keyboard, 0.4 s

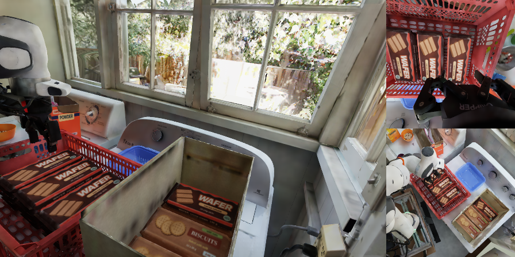R -429 326 517, -3 100 0, -90 -3 43, 88. Camera 482, 4 38 92, 99 -11 0

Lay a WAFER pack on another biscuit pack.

> a1 f25
